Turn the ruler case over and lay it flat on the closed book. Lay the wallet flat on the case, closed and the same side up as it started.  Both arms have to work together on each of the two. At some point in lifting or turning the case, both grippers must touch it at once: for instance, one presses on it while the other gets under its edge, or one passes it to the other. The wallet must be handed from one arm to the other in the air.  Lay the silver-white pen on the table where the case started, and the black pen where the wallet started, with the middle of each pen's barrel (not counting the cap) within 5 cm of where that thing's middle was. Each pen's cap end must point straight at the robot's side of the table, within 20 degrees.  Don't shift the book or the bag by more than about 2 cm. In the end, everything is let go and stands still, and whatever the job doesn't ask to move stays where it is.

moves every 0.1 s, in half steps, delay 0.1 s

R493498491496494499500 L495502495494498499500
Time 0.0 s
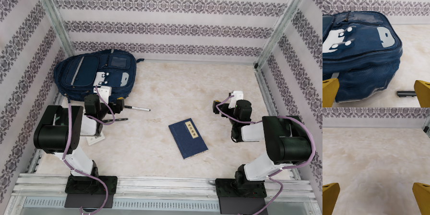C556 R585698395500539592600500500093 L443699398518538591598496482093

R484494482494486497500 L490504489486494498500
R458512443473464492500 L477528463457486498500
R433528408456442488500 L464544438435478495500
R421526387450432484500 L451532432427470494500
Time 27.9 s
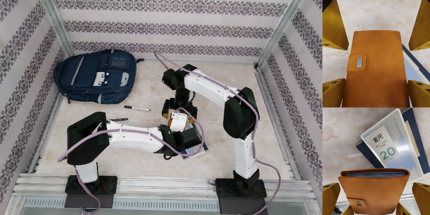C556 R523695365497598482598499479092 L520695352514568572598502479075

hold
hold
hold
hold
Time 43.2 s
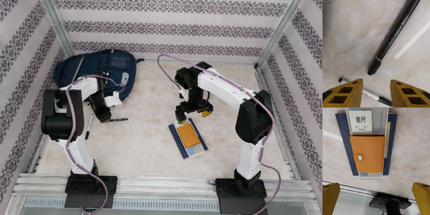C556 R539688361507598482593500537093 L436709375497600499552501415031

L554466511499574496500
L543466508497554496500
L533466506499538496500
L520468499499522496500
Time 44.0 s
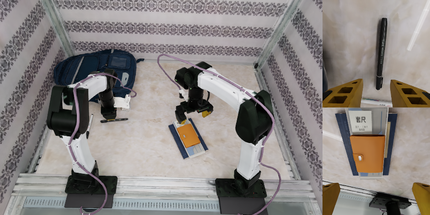C556 R539688361507598482593500537093 L444709379497600499516500401031

L511468494499506496500
L509470495
L507476495
L503482496
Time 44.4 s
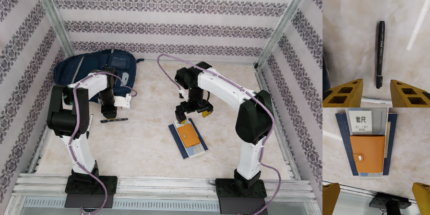C556 R539688361507598482593500537093 L445707378498600498514499401031

L502486498
L500486502
L501490504
L501494504
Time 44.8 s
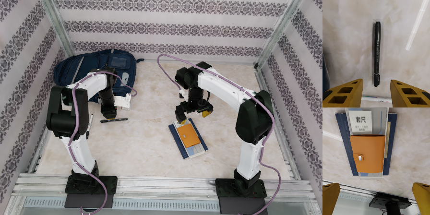C556 R539688361507598482593500537093 L445705378499600498514498401031

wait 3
L504524501
L510548503504500499500
L511572509508500499500
L510594513508498499500
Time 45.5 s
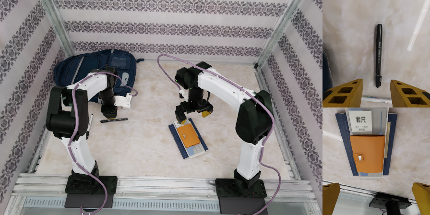C556 R539688361507598482593500537093 L446707378499600500512500401031

L506586511506498499500
L503580506500496500500
L499562496494496501500
L497548490492496501500
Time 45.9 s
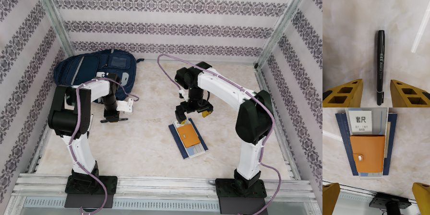C556 R539688361507598482593500537093 L447715379499600503511503401031

L496540488492496501500
L496536488492496501500
L496536488492496501500
L496536488492496501500
L496536488492496501500
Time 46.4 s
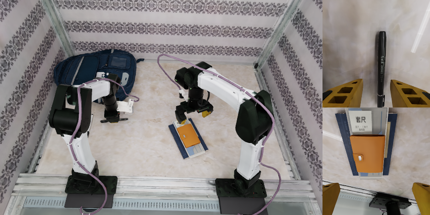C556 R539688361507598482593500537093 L447716379499600503511503401031

L496532488492496501500
L499520492496496501500
L500506498
hold
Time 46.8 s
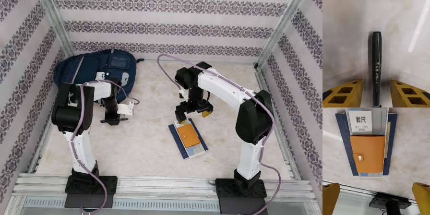C556 R539688361507598482593500537093 L447720377499600499512499401031

hold
L500500500500498500469
L500500500500500500469
L500500498500500500488
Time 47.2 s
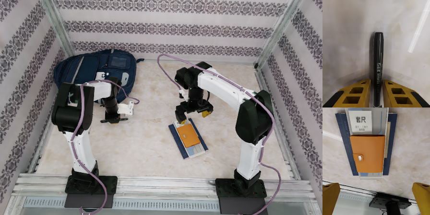C556 R539688361507598482593500537093 L447720377499600499513499401011

L498500498500500500492
L500500498500500500492
L500500498500500500492
L498484498
L498468498
L475430481496482501492
L455392466492466503492
L421390466498442502492
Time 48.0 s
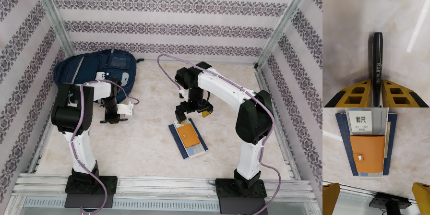C556 R539688361507598482593500537093 L446718375499600497516497401009

L394408474506424501492
L376444462504416501492
L374468450500414500492
L379480439496416501492
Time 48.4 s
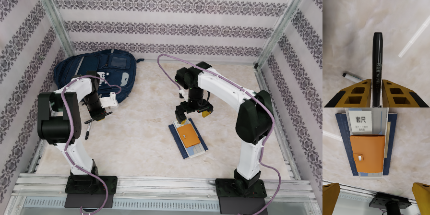C556 R539688361507598482593500537093 L428707372499600500552500415009

L382480443498418500492
L382478447500418500492
L382478447500416500492
L380476449502416502492
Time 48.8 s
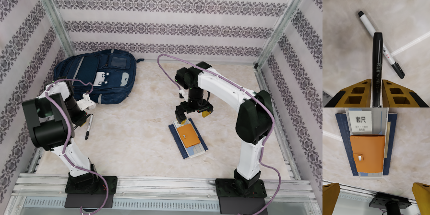C556 R539688361507598482593500537093 L407707364500600498585499447009

L379476455504418503492
L389494470504428503492
L395514484507440505492
L431538497504464503492
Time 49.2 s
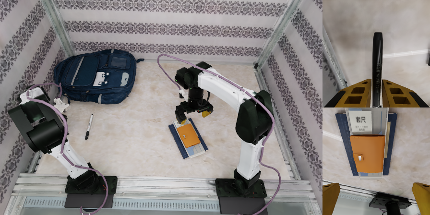C556 R539688361507598482593500537093 L389708355500600498599500487009

L454546506505480505492
L477538511505492505492
L489536506
L493528505502498502492
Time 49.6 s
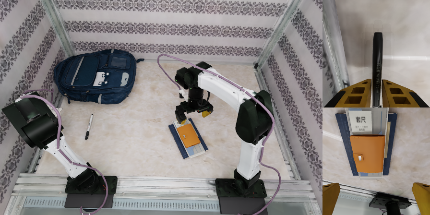C556 R539688361507598482593500537093 L383715353500600498600500499009

L493522505
L493516505500500502492
L494512503
L494506503
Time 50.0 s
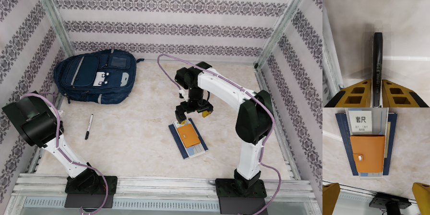C556 R539688361507598482593500537093 L384719353500600498600500499009

L494504501
L494502501
L494500501
L494500501
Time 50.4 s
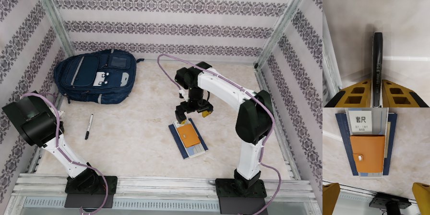C556 R539688361507598482593500537093 L384719353500600498600500499009

L492500503
L494500503
L494498503
L494496503
L494496503
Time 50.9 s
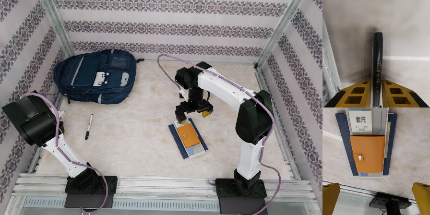C556 R539688361507598482593500537093 L384720353501600498600499500009

L494496503
L494496503
L494496503
L496498501500500500532
L500500500500500500532
L502500500500500500522
hold
L502482500
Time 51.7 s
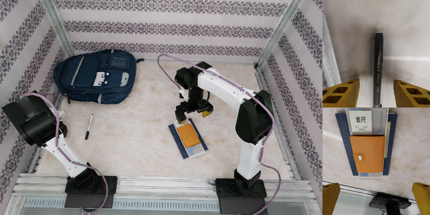C556 R539688361507598482593500537093 L383720353500600498600500500040

L502464500
L515432488493500495500
L529404472489500489500
L537384473491500491500
L539376477493500495500
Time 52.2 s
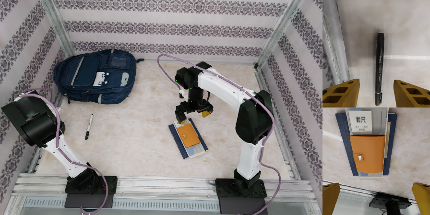C556 R539688361507598482593500537093 L383712354501600497600499500040

L530402486498502498500
L521428491500502500500
L517460488
L516474486
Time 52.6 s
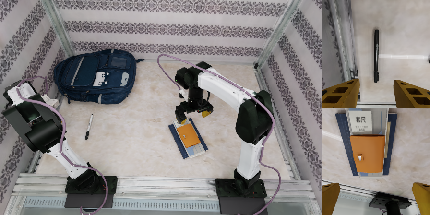C556 R539688361507598482593500537093 L384699354500600498600500500040

L515478488
L513478490
L511478490
L511478492
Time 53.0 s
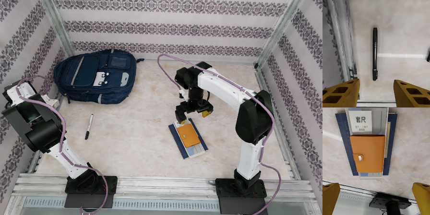C556 R539688361507598482593500537093 L385699354501600497600499500040

L509480495
L506486497
L504494497
hold
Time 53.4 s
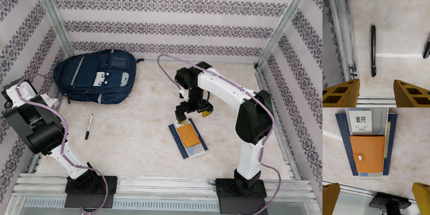C556 R539688361507598482593500537093 L386696353501600498600499500040

hold
hold
hold
hold
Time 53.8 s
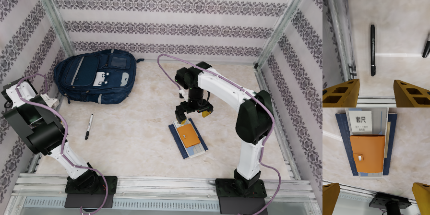C556 R539688361507598482593500537093 L386696353501600498600499500040

hold
hold
hold
hold
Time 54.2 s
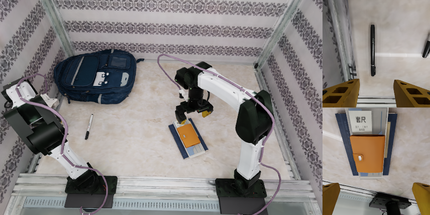C556 R539688361507598482593500537093 L386696353501600498600499500040

hold
hold
hold
hold
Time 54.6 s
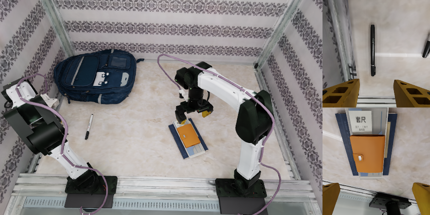C556 R539688361507598482593500537093 L386696353501600498600499500040

hold
